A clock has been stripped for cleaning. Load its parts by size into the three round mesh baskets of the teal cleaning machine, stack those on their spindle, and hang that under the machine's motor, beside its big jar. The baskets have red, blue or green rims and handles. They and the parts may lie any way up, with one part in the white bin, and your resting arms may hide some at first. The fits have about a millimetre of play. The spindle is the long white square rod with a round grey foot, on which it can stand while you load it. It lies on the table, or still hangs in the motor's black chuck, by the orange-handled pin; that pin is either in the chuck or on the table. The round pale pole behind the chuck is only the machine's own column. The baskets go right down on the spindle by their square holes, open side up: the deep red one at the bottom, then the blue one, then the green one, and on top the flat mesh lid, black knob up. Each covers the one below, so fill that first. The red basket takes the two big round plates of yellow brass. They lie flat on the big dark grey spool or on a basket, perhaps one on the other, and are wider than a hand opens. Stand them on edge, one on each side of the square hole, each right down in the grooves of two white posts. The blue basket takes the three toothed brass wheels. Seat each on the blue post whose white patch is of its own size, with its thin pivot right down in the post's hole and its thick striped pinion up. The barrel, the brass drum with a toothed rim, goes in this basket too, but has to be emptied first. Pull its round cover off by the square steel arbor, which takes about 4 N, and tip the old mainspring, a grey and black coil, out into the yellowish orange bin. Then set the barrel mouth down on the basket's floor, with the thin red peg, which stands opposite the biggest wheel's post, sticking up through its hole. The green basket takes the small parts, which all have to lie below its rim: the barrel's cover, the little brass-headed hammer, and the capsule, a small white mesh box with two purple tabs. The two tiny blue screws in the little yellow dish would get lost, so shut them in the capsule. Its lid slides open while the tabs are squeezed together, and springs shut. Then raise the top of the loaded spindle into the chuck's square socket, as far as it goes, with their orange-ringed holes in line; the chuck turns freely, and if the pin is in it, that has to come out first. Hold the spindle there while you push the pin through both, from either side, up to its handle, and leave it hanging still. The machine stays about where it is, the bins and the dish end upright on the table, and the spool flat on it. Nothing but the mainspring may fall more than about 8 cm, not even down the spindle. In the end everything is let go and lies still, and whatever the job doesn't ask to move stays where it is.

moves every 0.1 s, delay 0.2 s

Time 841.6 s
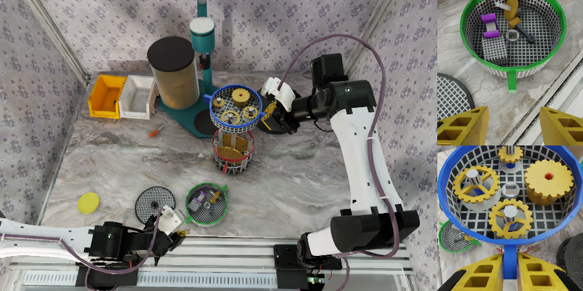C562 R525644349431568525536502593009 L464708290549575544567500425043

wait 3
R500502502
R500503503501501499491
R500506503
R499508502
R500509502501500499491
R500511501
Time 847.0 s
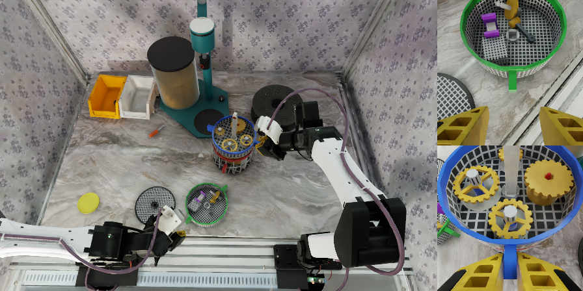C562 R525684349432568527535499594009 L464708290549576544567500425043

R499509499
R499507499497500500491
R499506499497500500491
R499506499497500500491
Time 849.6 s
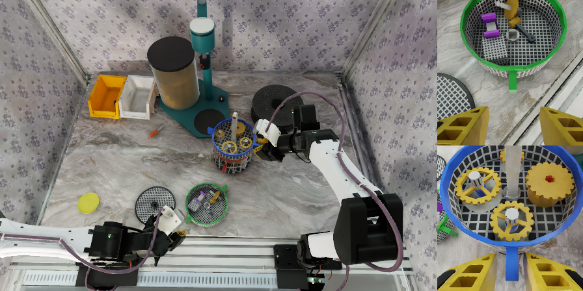C562 R525687349431568525535501594022 L464708290549576544567500426043

R520473490 L518508507501502495500
R530473495504504500500 L518511507500502497500
R537476499506507499500 L519510506500503496500
R542482503506510499500 L521508505500504495500
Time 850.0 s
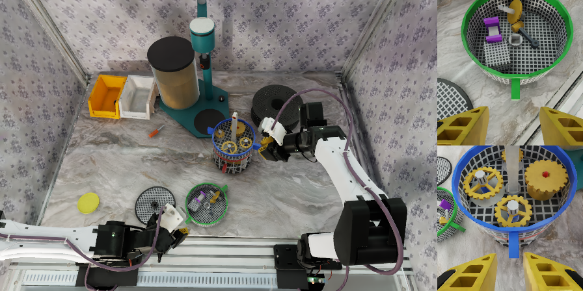C562 R530682347432569525537504593022 L465712294548575546568501427043

R542486506506511498500 L519508505500504496500
R532492505503509499500 L517507504500503497500
R523496504501506499500 L515507503500503497500
R512496502 L512506501499503497500
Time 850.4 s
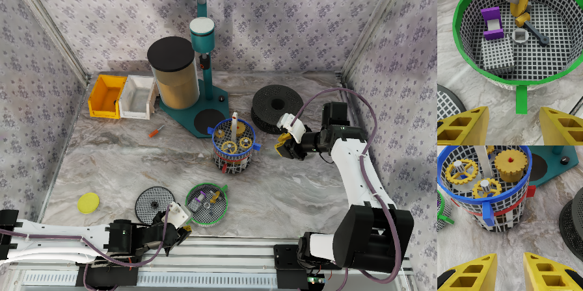C562 R544680349436568535550502587022 L467716296546576546568502427043

R506497501 L510504500499503498500
R503498500 L510501499499503497500
R503499500 L509500498499503497500
R503499500 L509499498500503497500
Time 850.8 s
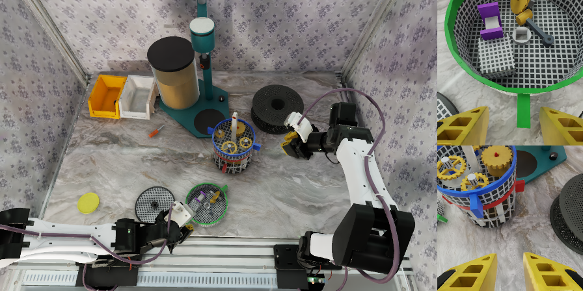C562 R546680350437568537552502585022 L468718297546576545568502427043

R503499500 L508500498500503498500
R503499500 L507500498500502498500
R503499500 L506501498499502498500
R503499500 L506500498499502498500
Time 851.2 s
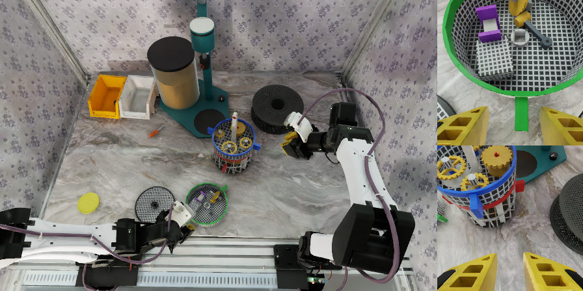C562 R546680350437568537552502585022 L469718297547576545568502427043

R502498500 L505499498
R501498500 L503500499
hold
hold
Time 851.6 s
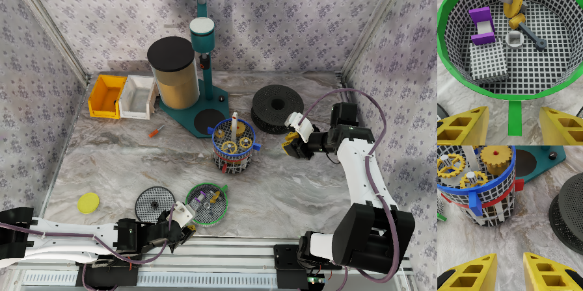C562 R546679350437569537552501586022 L470718296549575544567500426043

hold
hold
L499500500500500500460
L499500500500500500460
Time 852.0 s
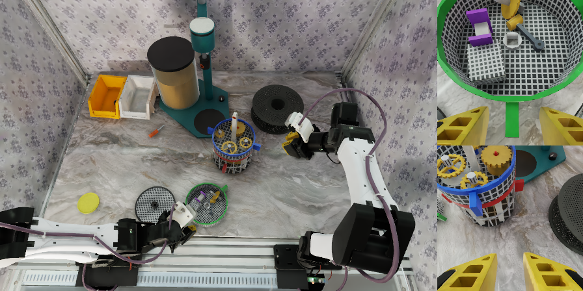C562 R546679350437569537552501586022 L470718296549575544566500425043

L499500500500500500479
L499500500500500500492
L499500500500500500492
L499500500500500500492
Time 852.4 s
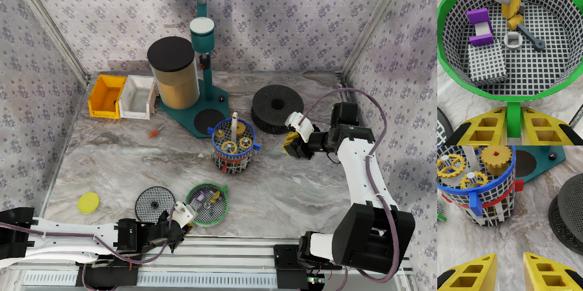C562 R546679350437569537552501586022 L470718296549575544567500425009

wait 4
L494495500500500504492
L489490499499500507492
L491476500499499507492
L497463502500498507492
L509447508501496505492
L519434512501494503492
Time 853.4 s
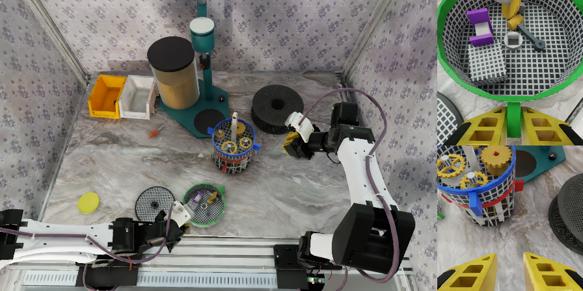C562 R546679350437569537552501586022 L467715296544579542566503425009

L524421516502493502492
L523417517503492503492
L516417516503492504492
L509418515503492504492
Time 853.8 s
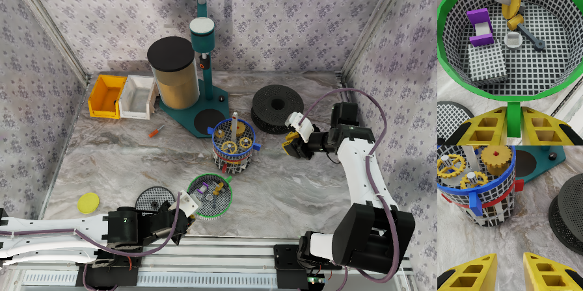C562 R546679350437569537552501586022 L477692298543579543568503426009

L500419514503492504492
L495419514503491504492
L491420514503491502492
L490421515504490500492
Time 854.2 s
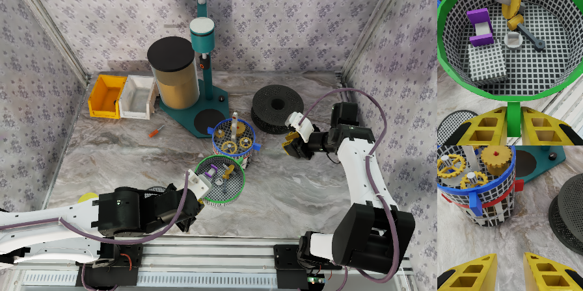C562 R546679350437569537552501586022 L482665301543579544570502428009

L496431524504487499492
L503439532505484498492
L515459549504479499492
L524474559503477500492
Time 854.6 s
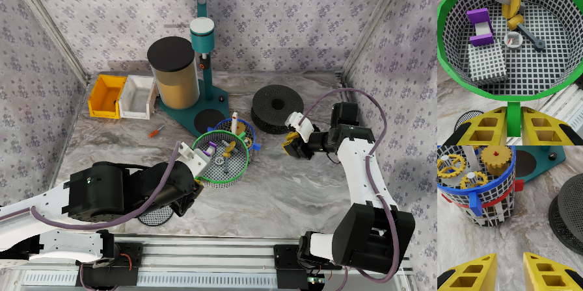C562 R546679350437569537552501586022 L484641306543577548575500434009

L529488568503476499492
L532495570503477497492
L528497561505482494492
L525494552507485492492
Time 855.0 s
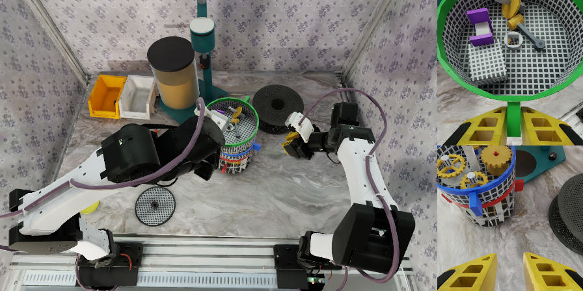C562 R546679350437569537552501586022 L495638326531578554587500450009

L512498531507490494492
L507500519507493494492
L503503512506494496492
L501502510506495497492
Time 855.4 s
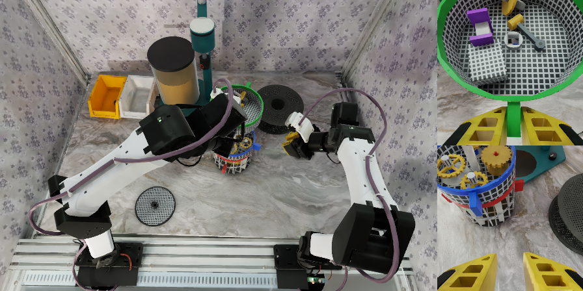C562 R546679350437569537552501586022 L500644336526579556590501457009

L499492507506495496492
L499491506505495497492
L498491506504496497492
L498491506504496497492
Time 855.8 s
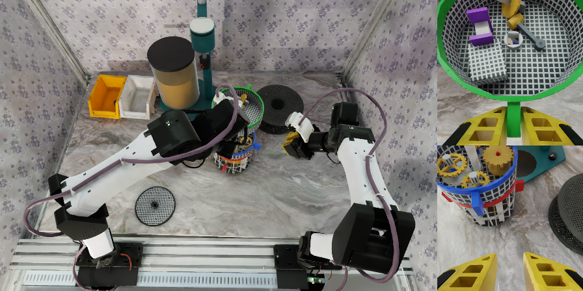C562 R546679350437569537552501586022 L500647337526578557591501458009

L498491506504496497492
L498491505504496497492
L498491505504496497492
L498490504504496498492
L499490504504497498492
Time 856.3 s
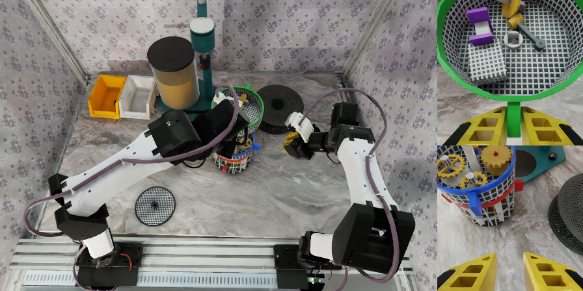C562 R546679350437569537552501586022 L500647337525577558591501459009

L500491503503498498492
L501491501502500497492
L502492500502500497492
L502492500
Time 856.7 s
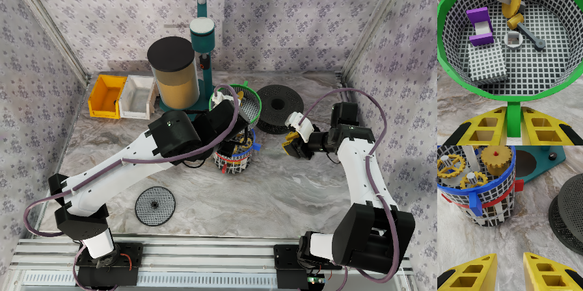C562 R546679350437569537552501586022 L499647338523576560593502462009

L501493500
L501494499
L501495499
L501496499
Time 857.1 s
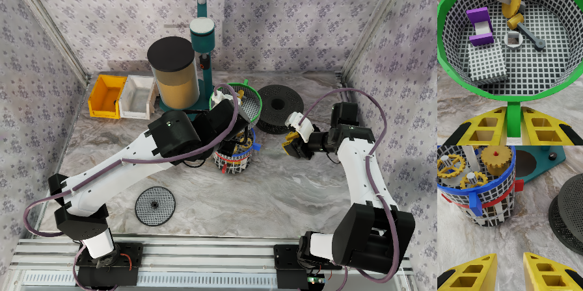C562 R546679350437569537552501586022 L500646339524575561593501462009

L501498499
hold
hold
hold
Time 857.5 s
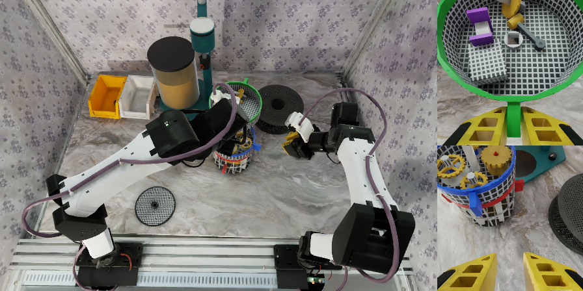C562 R546679350437569537552501586022 L500645339525575562593500462009

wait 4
L501502500499501500492
L502504500
L502506499
L501508498
L500509498
L499510498497501502492
L500511498497501503492
L501512498497501503492
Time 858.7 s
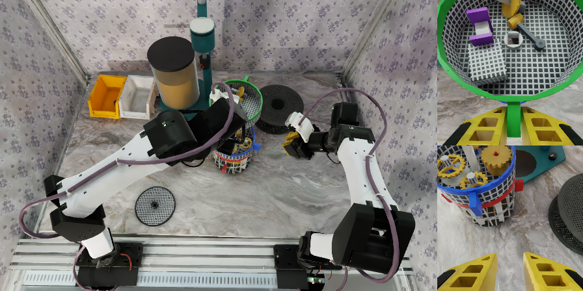C562 R546679350437569537552501586022 L500644339526574562593499462009

L501512498497501503492
L501512498497501503492
L501512498497501503492
L501511497497501503492
L501511498497501503492
L501511498497501503492
L500511498497501503492
L501510498498501502492
L500508499
L500505499
hold
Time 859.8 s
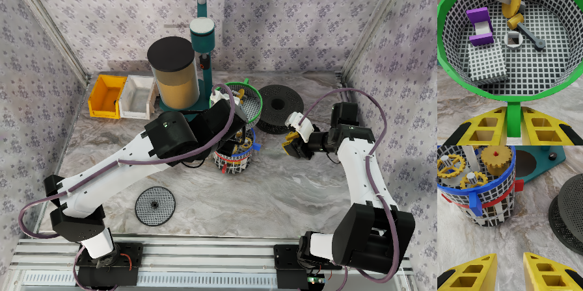C562 R546679350437569537552501586022 L500647338525575560592500462009

hold
L501498501
L501498501
L501498501
L501498501
L501498501
L501498501
L501498501
L501498501
L501498500
L502499502
L503499503501500499492
L502503503
L502506502501501500492
L501508502
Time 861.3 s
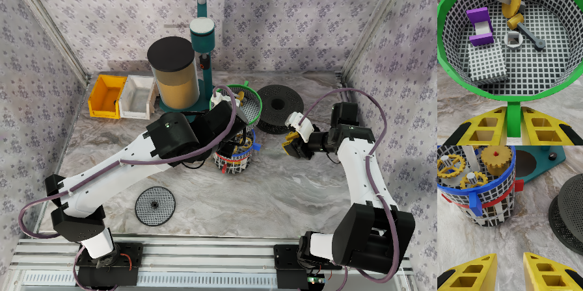C562 R546679350437569537552501586022 L500647338525576560592500462009

L499506500500500500492
hold
L499495501
L499495500
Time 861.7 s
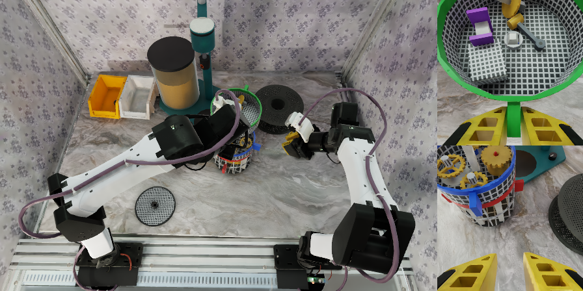C562 R546679350437569537552501586022 L500651338524577559592501462009

L499495500
L499495500
L499495500
L499494500
L499494500
L498493500
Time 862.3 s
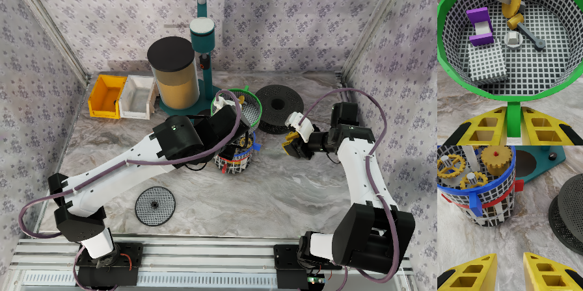C562 R546679350437569537552501586022 L500652338524577559592501462009

L498493500
L499494500
L500497500
hold
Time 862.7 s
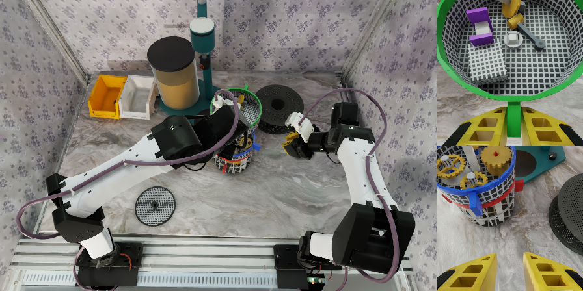C562 R546679350437569537552501586022 L500650338525576560592500462009

hold
L499502500
L499502500
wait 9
L502502502501500499492
L505502503502499497492
L507508504503499496492
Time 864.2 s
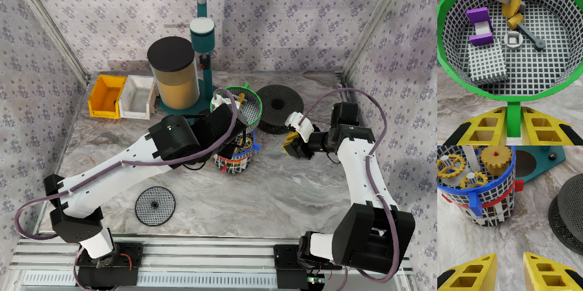C562 R546679350437569537552501586022 L500650338526576560592500461009

L509510505504499494492
L508517505504499493492
L509522505504500493492
L508528504504499494492
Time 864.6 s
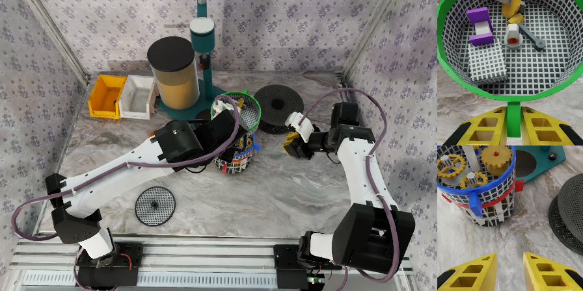C562 R546679350437569537552501586022 L500658338524577560592501462009

L508530504504499494492
L506529503503499495492
L503527502502499496492
L502520501502499497492
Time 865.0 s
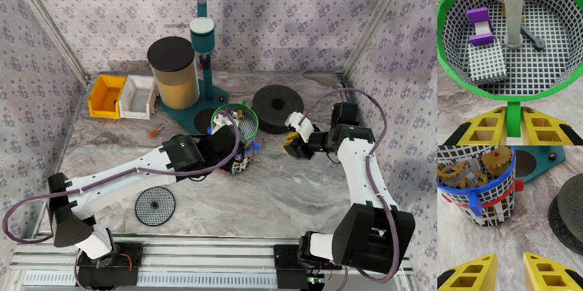C562 R546679350437569537552501586022 L500672338524577559592501461009

L502516501502499498492
L501507500
L499503499
L499502499
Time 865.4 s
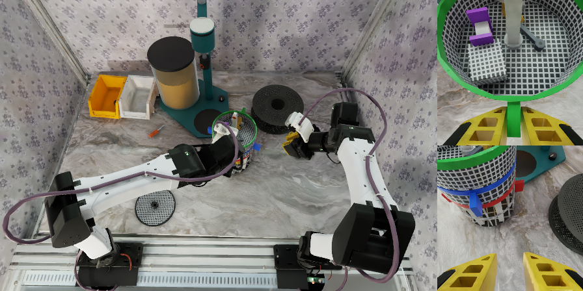C562 R546679350437569537552501586022 L500678338525576560592500461009

L499502499
L499502499
L499502499
L499501499
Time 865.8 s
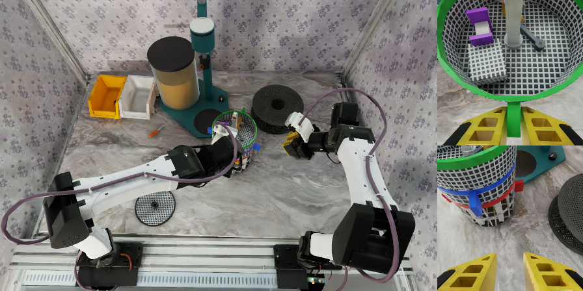C562 R546679350437569537552501586022 L500679338525576560592500461009

hold
L498501500
L498501500
L498501500
L498501500
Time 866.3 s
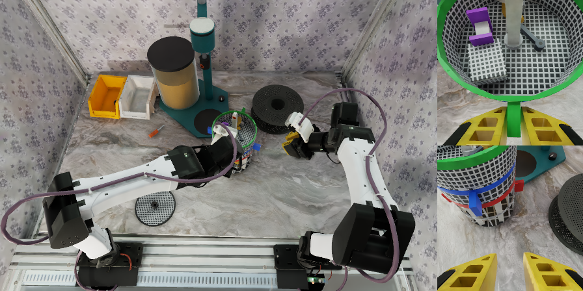C562 R546679350437569537552501586022 L500679338526576560592500461009

L498501501
L498501501
L498501501
L498501500
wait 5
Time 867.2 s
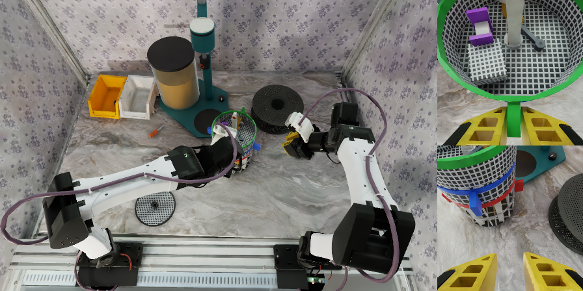C562 R546679350437569537552501586022 L500679338525575561593500462009

L499501500500500501514
L499501500500500501514
L499501500500500501512
L501502498
L502502497498502500500
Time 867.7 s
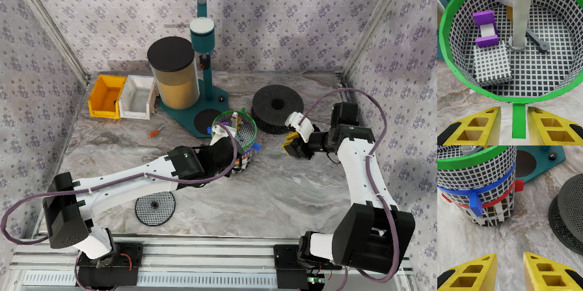C562 R546679350437569537552501586022 L499678339523574563593501464022

L502502497497502500500
L502502497498502500500
L503502497498502500500
L503502496498502500500
L502502497498502500500
L502502498
L501501498
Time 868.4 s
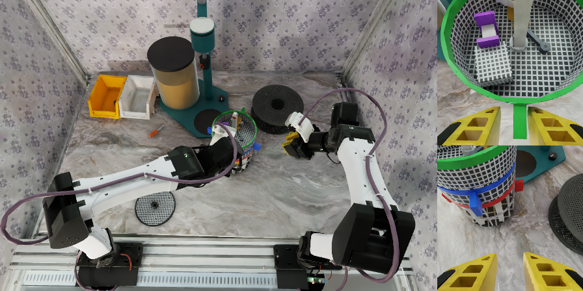C562 R546679350437569537552501586022 L499679339524575562593501463022

hold
hold
hold
hold
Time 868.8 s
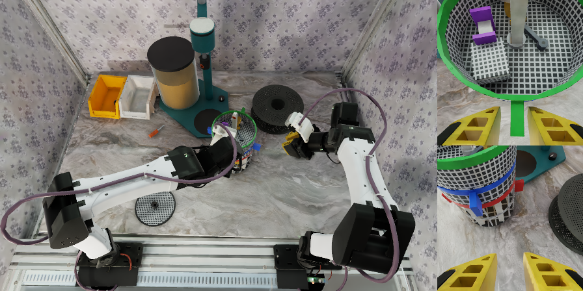C562 R546679350437569537552501586022 L499679338524576561593500463022

L498492494499501501532
L495484487499501502532
L494476482500500500516
L494466481502498496500
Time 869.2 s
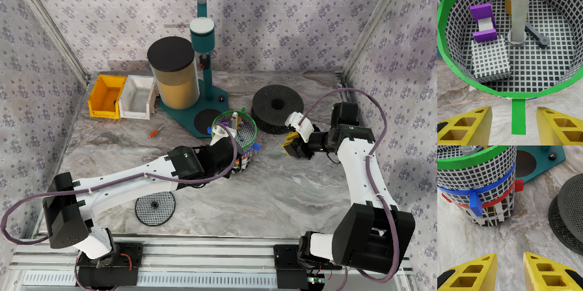C562 R546679350437569537552501586022 L498680337522577560593502462053

L484474478504494495500
L473485477505490496500
L459505475507486496500
L448522473507482497500
